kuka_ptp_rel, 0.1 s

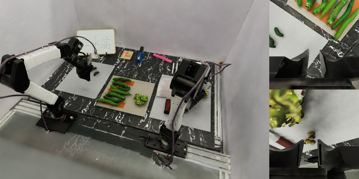R joints -17 97 63 -54 1 12, 258 -379 47, 5 -3 -100, -49 -87 1, 39. L joints -11 65 52 -51 24 39, 227 210 130, 32 -47 -82, -82 -57 0, 28. Camera -427 -285 829, 66 21 -72, 30 -95 -1

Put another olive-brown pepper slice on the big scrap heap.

R: PTP_REL {A1 0.04, A2 0.07, A3 0.05, A4 0.16, A5 0.03, A6 0.20}
R: GRIP(39.7)
L: GRIP(27.7)
